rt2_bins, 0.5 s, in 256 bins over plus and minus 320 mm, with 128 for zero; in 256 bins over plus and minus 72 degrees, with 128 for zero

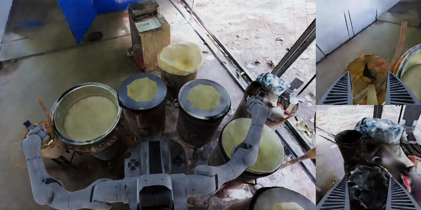R 601 -786 394, 56 -49 -67, -66 -75 0, 96. L 471 822 395, 45 58 -67, 75 -66 -7, 89. Camera -132 -21 1504, 56 -2 -83, -6 -100 -2

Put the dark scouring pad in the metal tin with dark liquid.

0 125 130 134 128 128 128 25 128 128 128 128 128 128 63
